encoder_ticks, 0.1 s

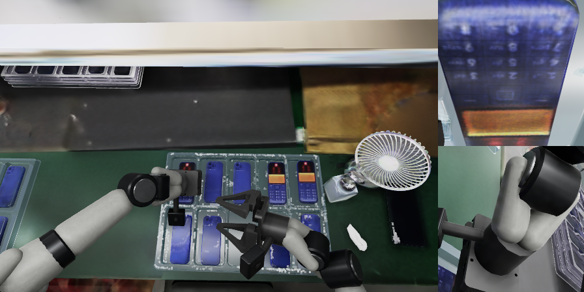R joints 16 40 -3 -133 -11 -29 -53, 388 -11 215, 26 94 -21, 61 1 79, 71. L joints -49 31 -65 -80 -75 -33 -46, 510 107 38, 34 1 -94, 0 100 1, 71. Camera 305 -25 772, 39 4 -92, 2 -100 -3
2232,2497,2013,533,1917,1723,1450,71,1486,2399,1306,1141,1191,1670,1526,71

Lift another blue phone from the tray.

2232,2497,2013,533,1918,1723,1450,72,1492,2382,1315,1169,1177,1659,1544,72
